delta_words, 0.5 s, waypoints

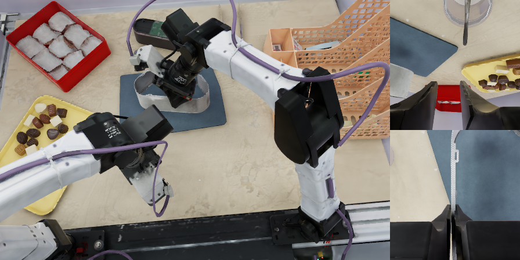R -61 694 351, -54 83 -12, 12 22 97, 2. L -161 674 226, -5 98 21, -79 9 -61, 30. Camera 803, -1 93 37, 100 1 0

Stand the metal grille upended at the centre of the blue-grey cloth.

R left 5 down 38 away 18 tipaway 13 ccw 6 tipleft 1 close 2 L left 15 down 20 near 16 tipnear 2 ccw 1 tipleft 5 open 1
